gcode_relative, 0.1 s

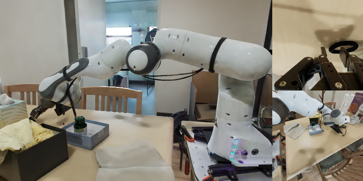R 918 -120 20, 71 5 -70, -8 100 0, 31. Camera 252 613 363, 16 -96 -23, -99 -16 1

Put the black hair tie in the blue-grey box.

G91 G1 X0.3 Y0.0 Z-1.0 A0.0 B0.0 C0.0 S30.0
